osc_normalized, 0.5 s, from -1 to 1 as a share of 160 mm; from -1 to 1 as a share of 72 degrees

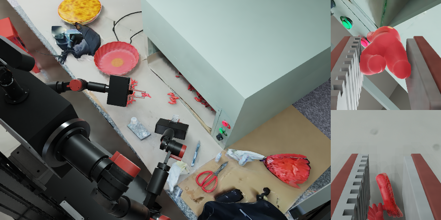R 475 -252 29, 71 28 -65, 38 -93 0, 14. L 431 -79 155, 46 -89 -3, 68 34 65, 18. Camera -122 -639 1248, 43 33 -84, 61 -79 0

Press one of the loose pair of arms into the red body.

[0.005, 0.001, -0.011, 0.000, 0.000, 0.000, 0.61, -0.004, -0.002, -0.004, -0.244, 0.467, 0.016, 0.64]
